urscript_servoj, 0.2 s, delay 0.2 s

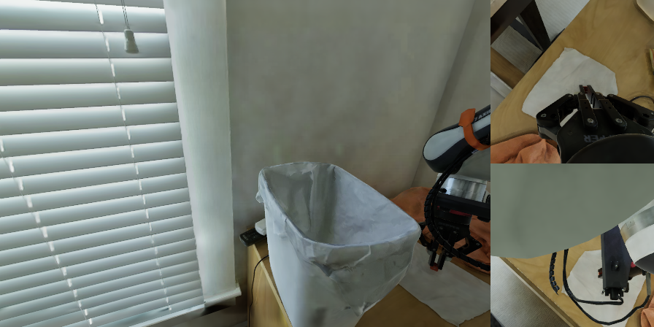R joints -20 28 -2 -113 15 120 19, 495 -152 58, -24 32 -92, 79 62 1, 13. Camera 256 429 506, 88 -27 -39, -29 -96 -1
servoj([-0.3462, 0.4895, -0.0381, -1.9729, 0.2612, 2.0952, 0.3292])
rq_move(218)

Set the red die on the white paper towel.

servoj([-0.3700, 0.5289, -0.0535, -1.9726, 0.2506, 2.1249, 0.2828])
rq_move(255)
